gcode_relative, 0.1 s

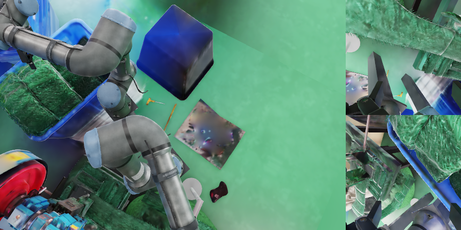R 155 -517 1009, 33 52 -79, -57 -55 -61, 87. L 266 427 980, 10 -32 -94, 65 -69 30, 88. Camera -30 224 1959, -14 -16 -98, -76 64 0

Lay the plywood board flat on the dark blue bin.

T1 G91 G1 X-27.4 Y-0.4 Z-10.2 A3.2 B1.3 C-4.6 S87.3
T2 G91 G1 X-17.2 Y10.0 Z-15.1 A-2.0 B1.9 C4.5 S87.6
